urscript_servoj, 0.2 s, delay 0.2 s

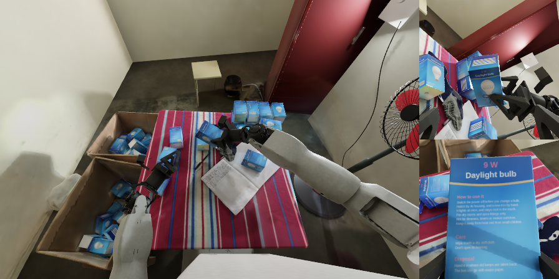R joints -32 -37 56 95 -34 -27 23, 583 33 208, 34 77 -54, 91 -41 0, 65. L joints -27 5 10 -117 63 31 18, 458 207 249, 88 -48 -3, -22 -45 86, 89. Torso joints -161. Base. Head 0 57. Camera 160 62 830, 54 0 -84, 0 -100 0
servoj([-0.5569, -0.6376, 0.9795, 1.6617, -0.5880, -0.4739, 0.3938]) # right
rq_move(70) # right
servoj([-0.4761, 0.0826, 0.1713, -2.0465, 1.0989, 0.5459, 0.3065]) # left
rq_move(2) # left
set_torso([-0.161])
set_base([0.000, 0.000, 0.0000])
set_head([0.0000, 0.9965])

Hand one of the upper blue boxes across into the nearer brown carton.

servoj([-0.5027, -0.6010, 0.9839, 1.7155, -0.5880, -0.4532, 0.3240]) # right
rq_move(79) # right
set_base([0.000, 0.000, 0.0002])
